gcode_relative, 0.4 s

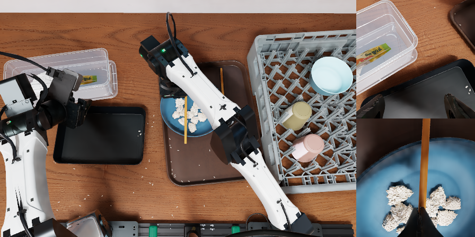R 410 24 74, 9 -22 -97, 1 -98 22, 0. L 334 298 198, 62 -28 -73, -39 -92 1, 53. Camera 26 39 914, 34 0 -94, 0 -100 0

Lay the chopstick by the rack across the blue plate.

T1 G91 G1 X0.0 Y0.2 Z0.2
T2 G91 G1 X0.0 Y0.0 Z0.0 A0.0 B0.0 C0.0 S52.1
